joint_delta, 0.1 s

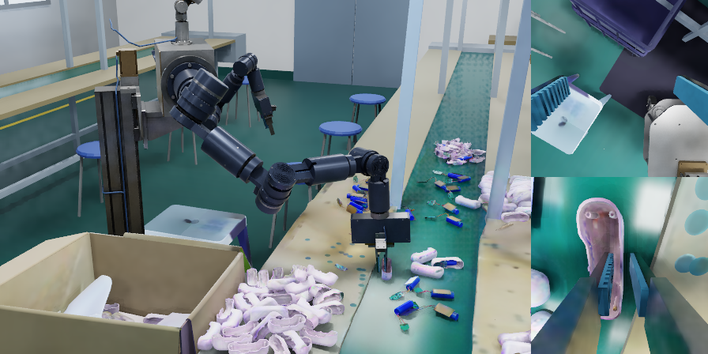R joints 143 -57 42 58 51 -84 -53, 555 -583 15, 9 -4 -99, -92 38 -10, 14. L joints -107 -76 116 -134 -16 129 -36, 463 435 153, 28 2 -96, 0 -100 -2, 91. Torso joints 567. Base. Camera -111 -2014 852, 21 92 -34, 98 -22 0

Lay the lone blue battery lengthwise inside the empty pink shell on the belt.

R500500500505500494501505 B500500500
